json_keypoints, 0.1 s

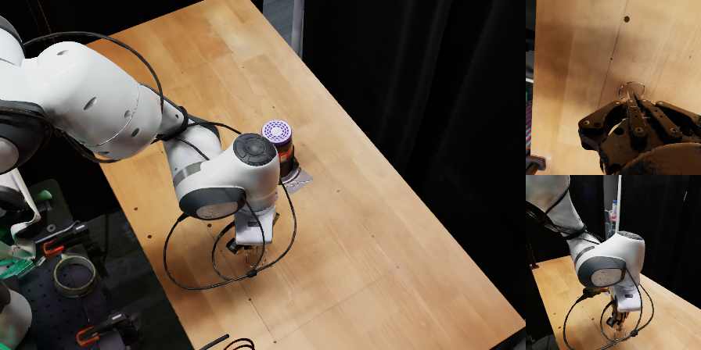R 517 -77 45, -3 1 -100, 94 34 -2, 0. Camera 295 -613 1157, 24 51 -83, 90 -43 -1
{"arm": {"points": [519.8, -78.3, 165.2, 507.1, -80.8, 45.5, 526.0, -73.9, 45.0]}}

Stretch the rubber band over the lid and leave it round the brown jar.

{"arm": {"points": [522.8, -77.7, 146.1, 513.0, -80.8, 26.1, 532.2, -73.8, 26.1]}}
